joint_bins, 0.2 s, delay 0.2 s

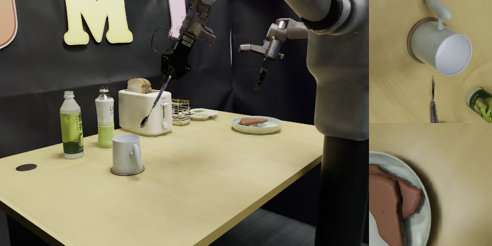R joints 87 62 -91 -64 40 50 70, 495 -383 157, 12 41 -91, 58 -77 -27, 45. L joints -145 33 146 -107 22 -62 -51, 413 288 254, 23 39 -89, 43 78 45, 10. Camera -284 1019 377, 64 -73 -24, -76 -65 -1

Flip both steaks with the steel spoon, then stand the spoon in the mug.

127 128 129 128 128 128 128 162 128 127 131 129 123 129 123 0
